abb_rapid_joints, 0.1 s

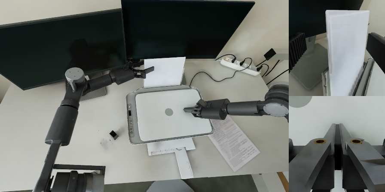R joints -34 91 42 -69 41 76 -3, 609 42 166, 35 41 -84, 76 -65 0, 0. L joints -143 -77 114 -35 -109 56 71, 815 233 269, 51 -84 -17, -78 -54 32, 72. Camera 364 306 770, 48 -8 -87, -6 -100 6
T_ROB_R: MoveAbsJ [-34.3,90.7,42.4,-68.8,41.2,76.0,-2.9], vmax, fine, tool0;
T_ROB_R: g_MoveTo 0.0;
T_ROB_L: MoveAbsJ [-142.7,-76.8,113.7,-35.1,-108.5,56.0,71.3], vmax, fine, tool0;
T_ROB_L: g_MoveTo 72.2;

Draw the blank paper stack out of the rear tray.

T_ROB_R: MoveAbsJ [-34.4,90.7,42.2,-68.9,41.0,76.1,-2.8], vmax, fine, tool0;
T_ROB_L: MoveAbsJ [-142.5,-76.6,114.1,-35.9,-108.3,55.6,70.7], vmax, fine, tool0;
T_ROB_L: g_MoveTo 66.3;
